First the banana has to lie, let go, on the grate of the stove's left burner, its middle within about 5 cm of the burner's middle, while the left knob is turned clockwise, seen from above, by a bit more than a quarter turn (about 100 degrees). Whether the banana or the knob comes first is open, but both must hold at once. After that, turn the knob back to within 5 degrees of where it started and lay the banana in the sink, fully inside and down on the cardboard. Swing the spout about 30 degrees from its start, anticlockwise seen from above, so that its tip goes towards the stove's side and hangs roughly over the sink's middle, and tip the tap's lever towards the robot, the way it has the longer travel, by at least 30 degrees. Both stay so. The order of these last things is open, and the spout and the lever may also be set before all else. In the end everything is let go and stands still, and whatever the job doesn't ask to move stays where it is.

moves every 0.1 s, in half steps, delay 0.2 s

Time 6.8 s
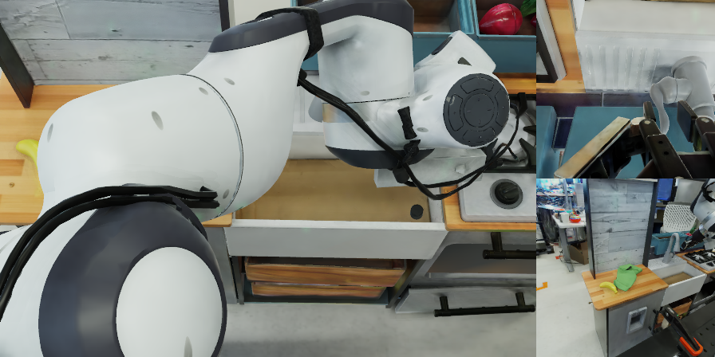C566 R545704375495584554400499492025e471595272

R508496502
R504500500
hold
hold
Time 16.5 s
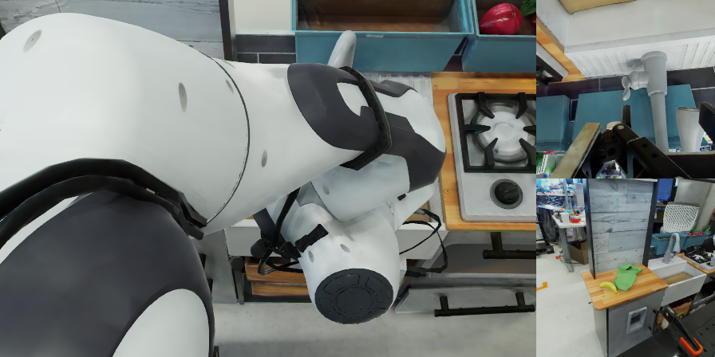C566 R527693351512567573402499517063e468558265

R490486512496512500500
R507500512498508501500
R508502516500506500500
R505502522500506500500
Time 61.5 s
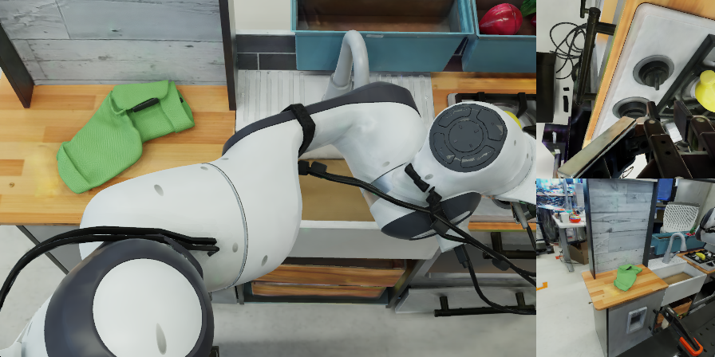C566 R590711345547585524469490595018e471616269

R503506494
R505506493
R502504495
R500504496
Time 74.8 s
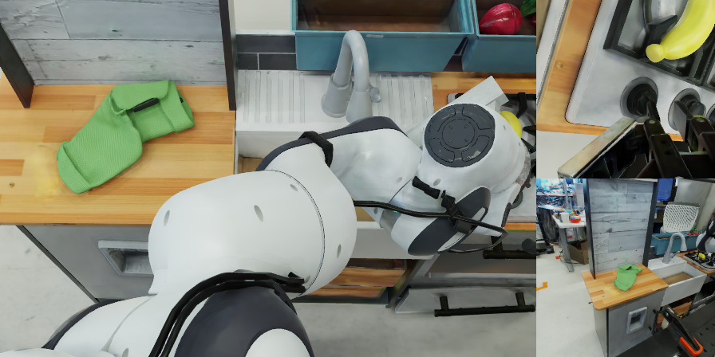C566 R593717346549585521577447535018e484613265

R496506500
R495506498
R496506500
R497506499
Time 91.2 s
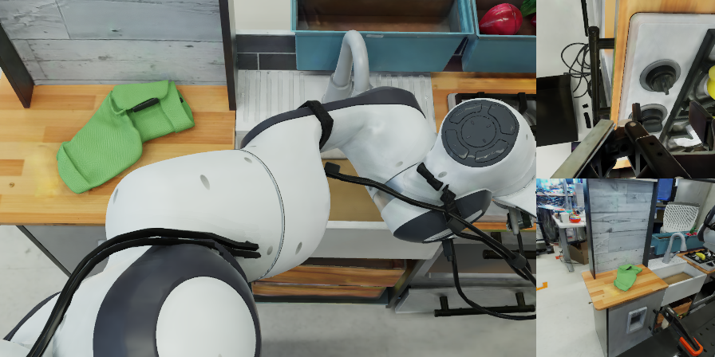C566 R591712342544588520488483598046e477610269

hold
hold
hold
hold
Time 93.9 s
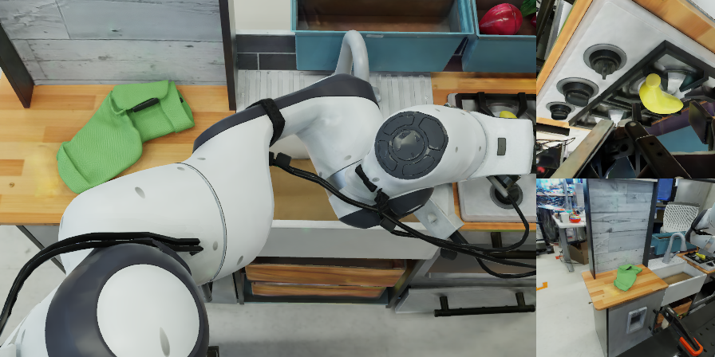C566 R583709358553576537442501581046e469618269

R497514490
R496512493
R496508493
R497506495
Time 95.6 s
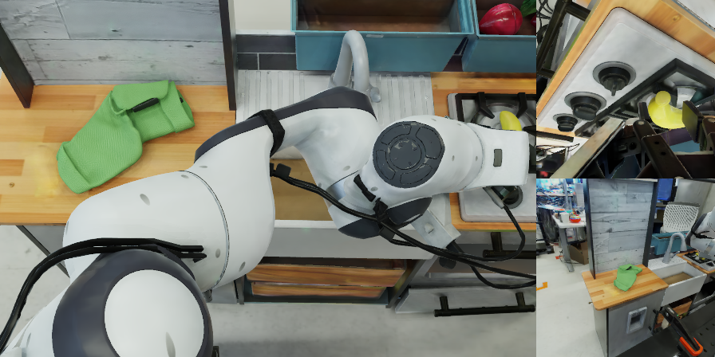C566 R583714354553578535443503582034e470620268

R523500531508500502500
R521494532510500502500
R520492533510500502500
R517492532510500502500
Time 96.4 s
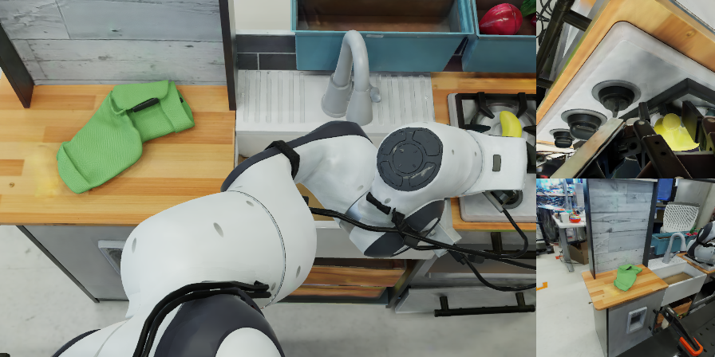C566 R585721356553578533443504582033e480623263

R509476525507498501500
R507478521507498501500
R509478518507500501466
R510482515505500502466
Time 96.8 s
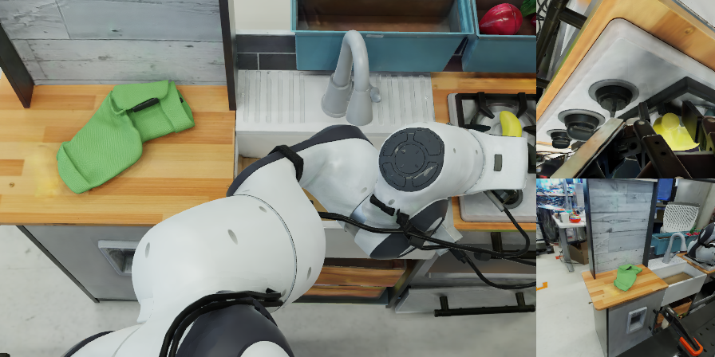C566 R586721357553578534443503582033e482623262

R512486510504500503469
R513492502503500501479
R501488502503498501487e503482505
R501490502500496500488
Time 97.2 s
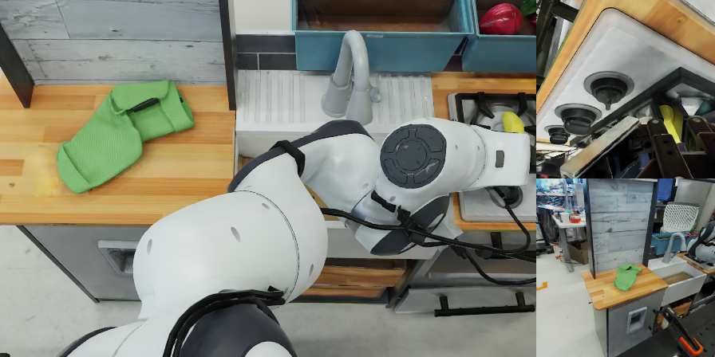C566 R586719358553577535443501582012e482622263

R500490500500496500488
R503496494497498499488
R505502488
R502506487
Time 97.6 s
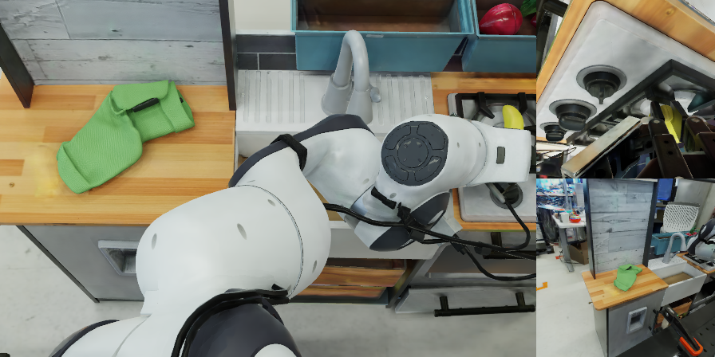C566 R586717359552577537443499582011e483621263

R501506488
R501506488
R500504491
R498502496
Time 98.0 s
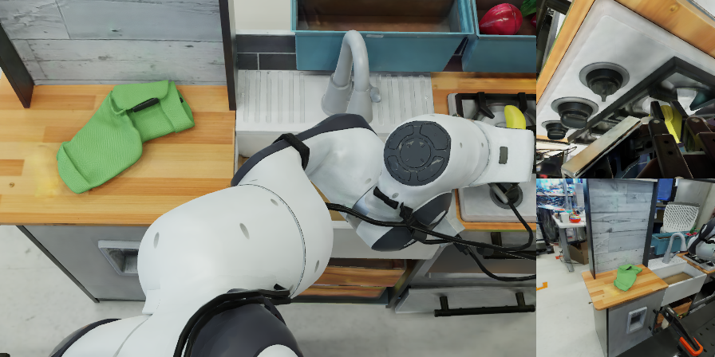C566 R586717359552577537443499582011e483620263

hold
hold
hold
hold
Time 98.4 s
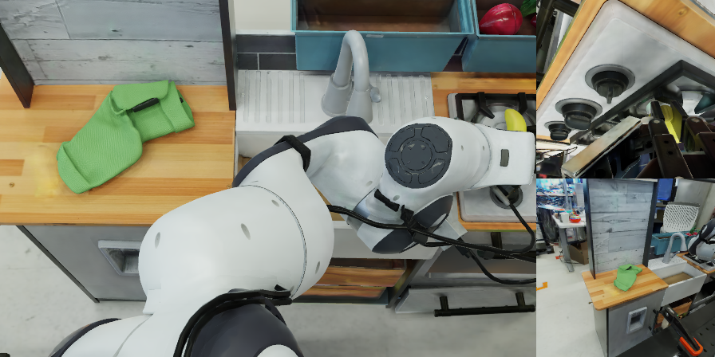C566 R587718358552577536443501582011e483620263

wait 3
R493482499
R490466494
R485448490
R482434487
R477430483
R475432479
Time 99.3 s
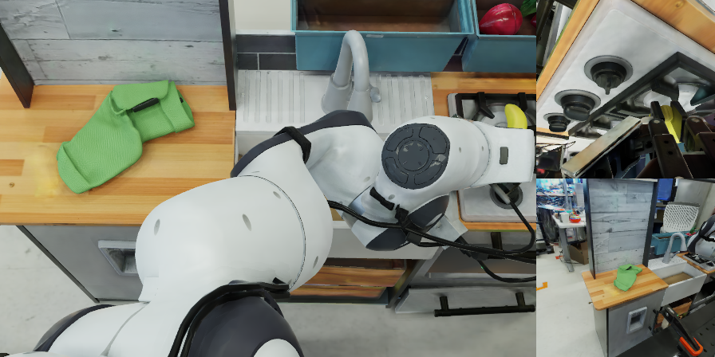C566 R586714358553576538442501581011e482616265

R481452476e484414522
R485472476497504504490e490438512
R492488477
R499496480
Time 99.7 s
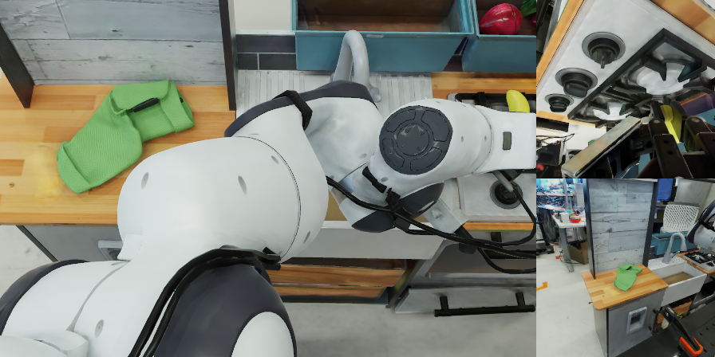C566 R583705358553576538441500581011e479605269

R504496482
R506494486
R504494491
R503494496
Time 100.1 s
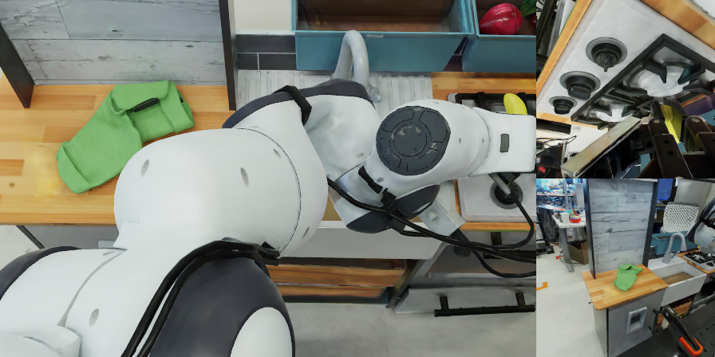C566 R582705357552577537442500581011e479602269

R500496500
hold
hold
hold
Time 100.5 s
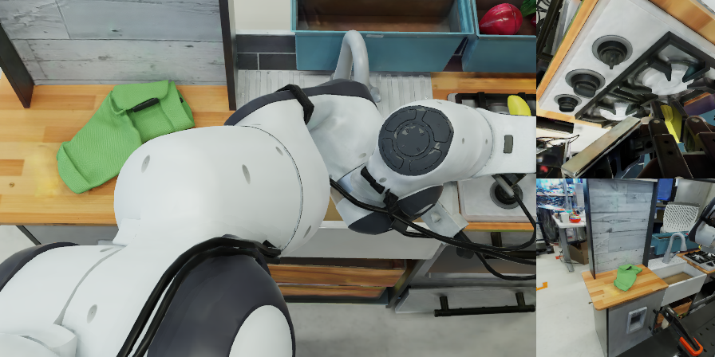C566 R583704356553577536442501582011e479601269

hold
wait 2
R479502486500506504490
R457502471499514507490
R432500457498520510490
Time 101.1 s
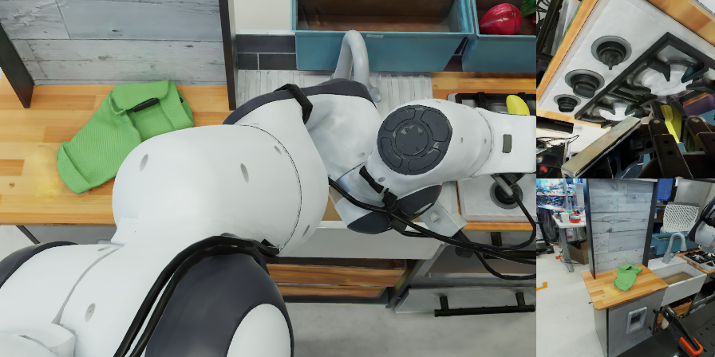C566 R583704356553577536442501582011e478600270

R417494449498526513490
R412488440498528513490
R436484448498524508490
R439486444497524511490
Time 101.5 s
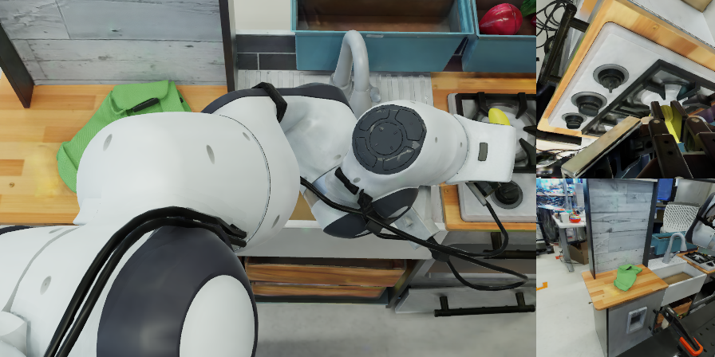C566 R574706351551580531448500585011e472596272

R437488441498526513490
R429490438497528515490
R443488451499524512490
R436488459498522510490
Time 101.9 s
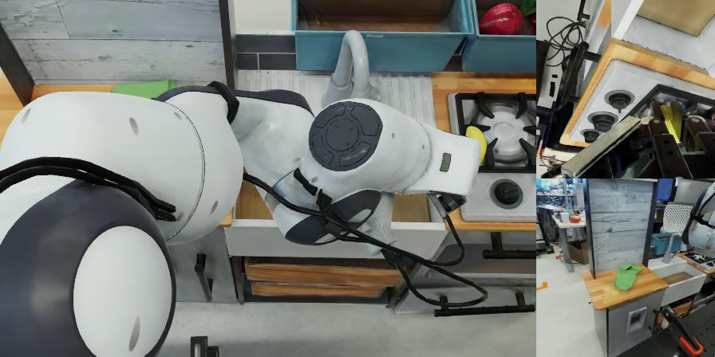C566 R563706345551582524457500590011e461590274

R428490463499524512490
R419490462499526512490
R436488473500522509490
R431488480500520509490
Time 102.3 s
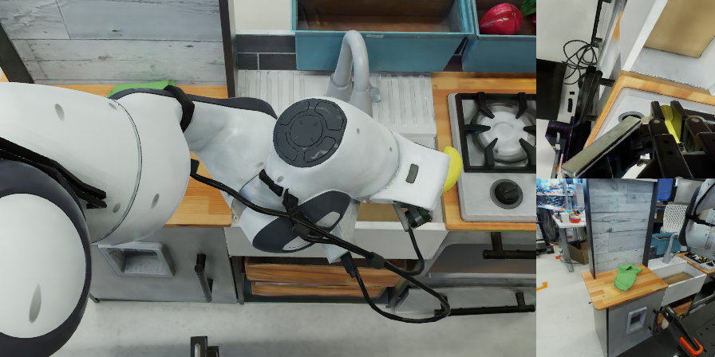C566 R553706339549585518466500594011e451586274

R427490486500522509490
R419492488501522511490
R438490494502518508490
R434492499501518506490e433500485
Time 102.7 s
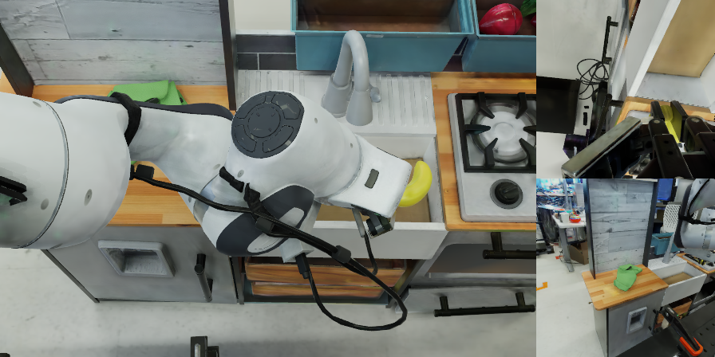C566 R541707335547588512474501597011e440584273

R430494501501518506490e433504484
R420494506500520509490
R439494509500516504490
R441502522500514504490
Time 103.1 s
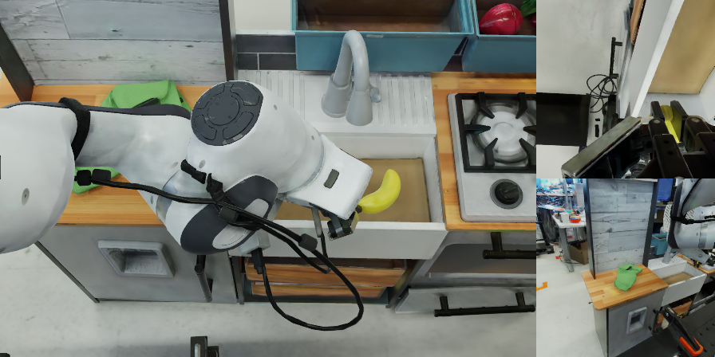C566 R529707334544590508481501598011e430583271

R445510533499514503490
R441520543499514503490
R461516541500512500490
R477528560501508497490
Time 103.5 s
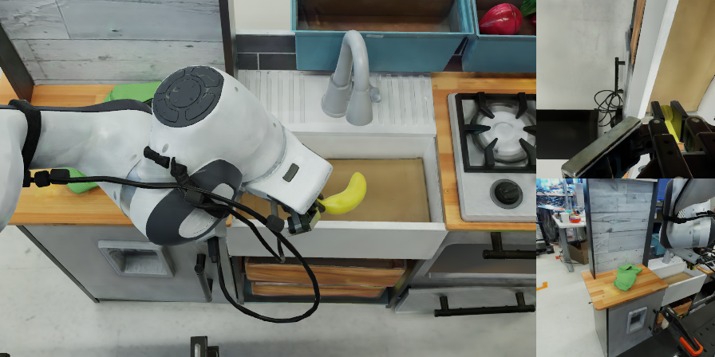C566 R517708335540592504488501599011e423583268

R491540577502504495490
R498550594
R505546581
R508562575
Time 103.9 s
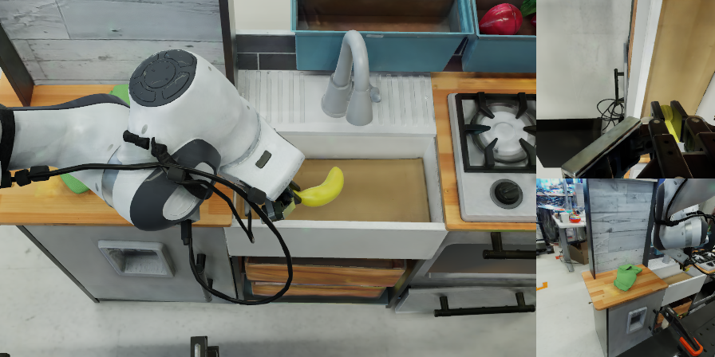C566 R510711340539592502492501600011e420587268

R512576570
R514574565
R515588553e561588513
R514594543e565584511
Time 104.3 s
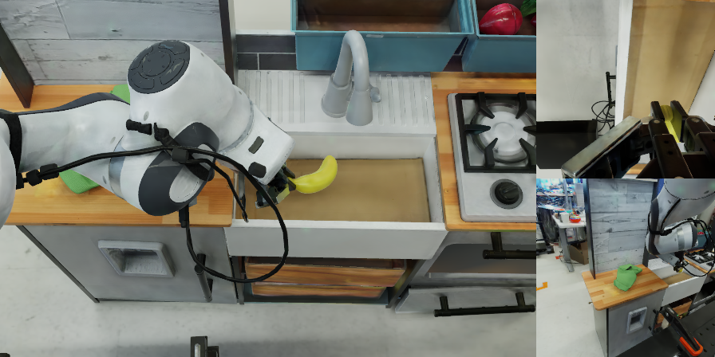C566 R509718348540592502492501600011e423596269

R510588536
R512580535
R510572536
R507564535
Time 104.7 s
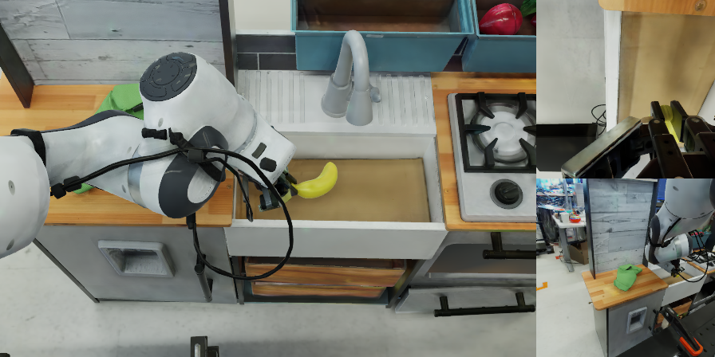C566 R510729350540592500493503600011e429604270

R505550531e549538503
R504544529e549530503
R504540529
R503534528506502503490
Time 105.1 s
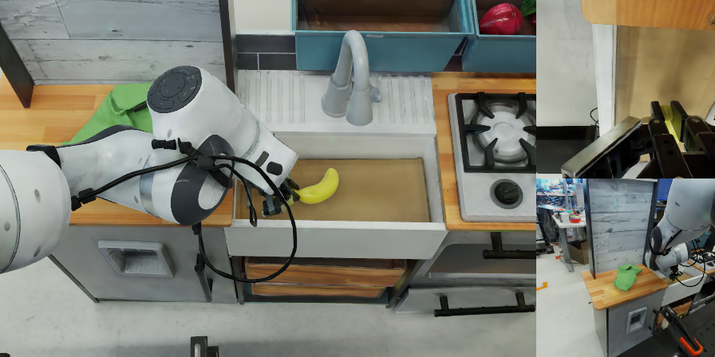C566 R511736350541591500492503600011e433610270

R503526528505502502490
R502528526
R501532522e537522501
R501536520e539524502
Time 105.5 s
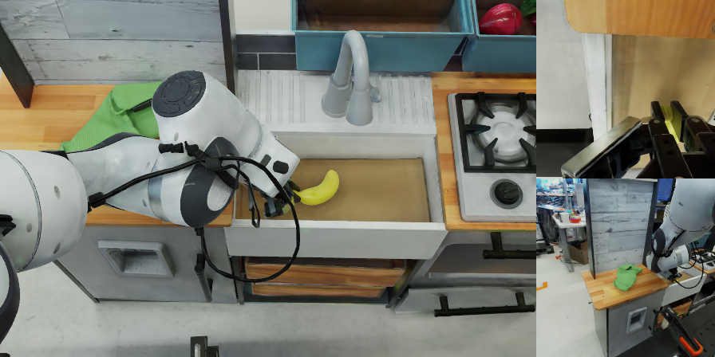C566 R512739351540591501493502600011e436611271

R502536521
R503526523505500502490
R503518523505500502490
R501516522
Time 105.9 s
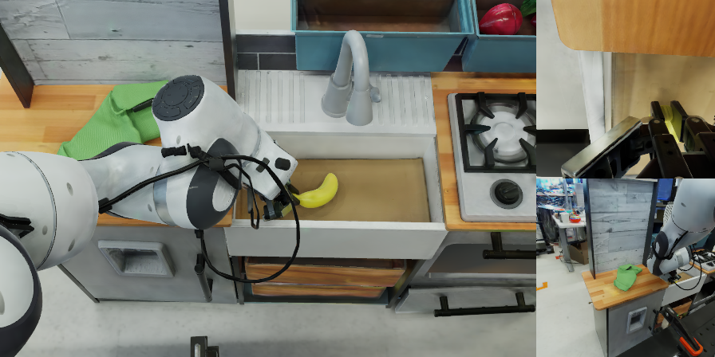C566 R512742351541591500493503600011e439611271

R500516521
R500516518504500500531
R500516518504500500531
R502514517504500500530
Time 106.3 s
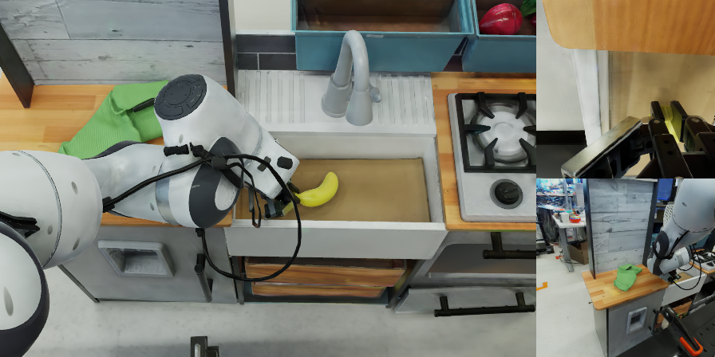C566 R512742352540591500493503600012e440612271

R501510515504498500521
R499506512503498501512
R499502507
hold
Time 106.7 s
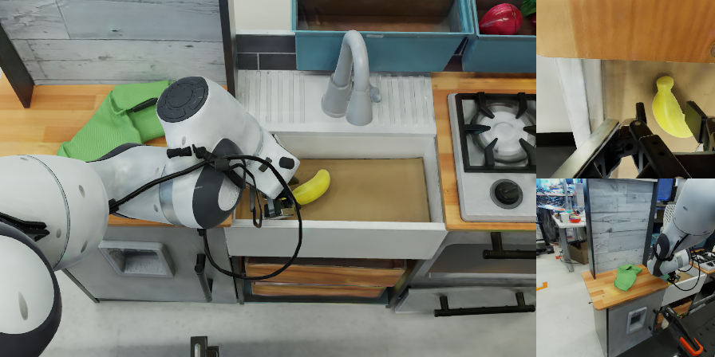C566 R512744353540591502493501600041e441614271

hold
hold
R498498496
R500498496
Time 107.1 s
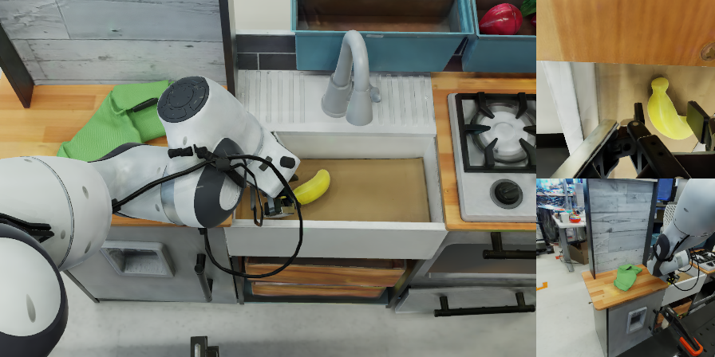C566 R512744354540592503492500600042e442615271

R500498496
R500498496
R500498496
R500498496
R500498496
R500498496
R500498496
R499498498
hold
R497496499
R497496499
R497496499
R497496499
R497496499
hold
R490476498
R480454497
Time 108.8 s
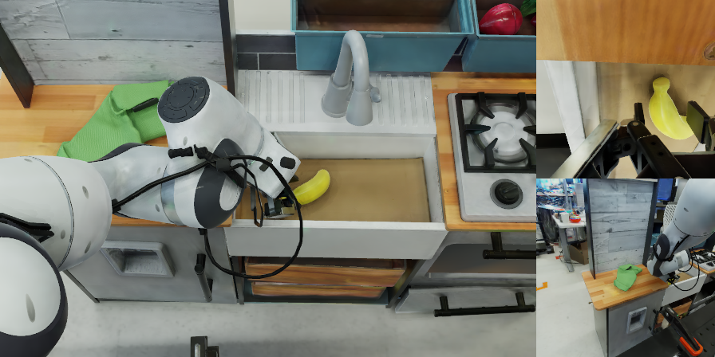C566 R512744354540592502493500600042e442614271

R469424496
R460400494
R457386487
R459380479
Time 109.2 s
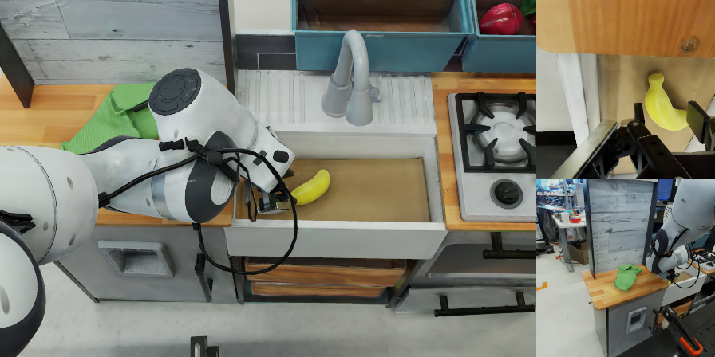C566 R509739355540591503492500600042e438609272

R463376461500502500540
R468374444500502500540
R473374424500502500540
R476374408500502500531
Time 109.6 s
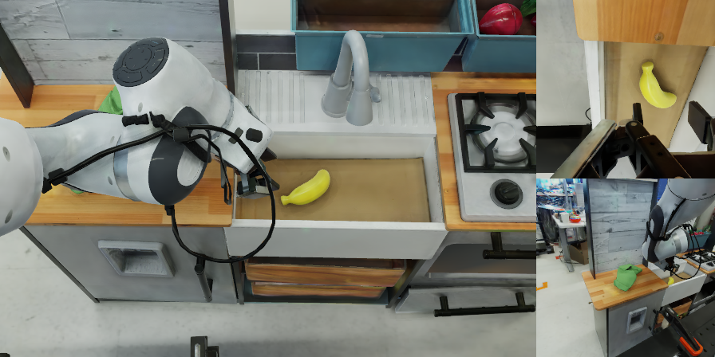C566 R502722354540592503492501600049e429593271

R479374400501502502521
R480374398501504502512
R482388410
R485400424
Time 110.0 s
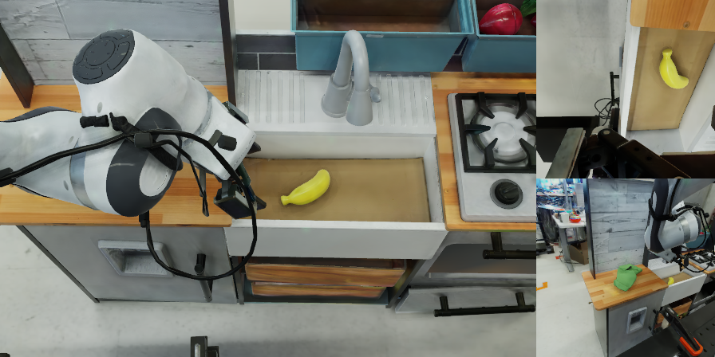C566 R498706342541591502491502600083e420576266

R494430454505502502500
R502456478507502501500
R511472499507502501500
R516480509506502499500
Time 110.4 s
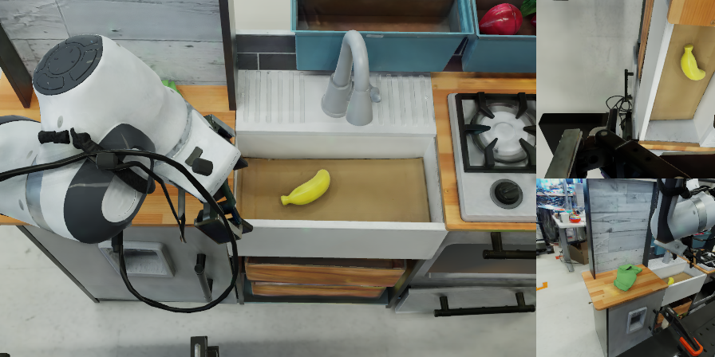C566 R494695330540592500492503600084e415562259

R518484517506502499500
R517484520508502498500
R515486519506502499500
R508490516
